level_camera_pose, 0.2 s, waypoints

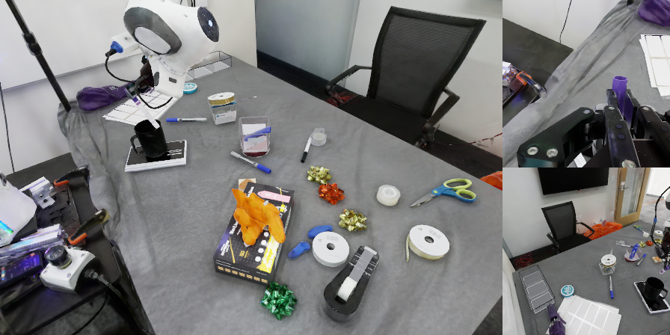R -352 360 735, -75 58 32, 42 4 91, 13. Camera 604, -3 67 74, 100 5 0
R412590434425558532542504591013

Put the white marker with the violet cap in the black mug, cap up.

R402587443418543537542501591000
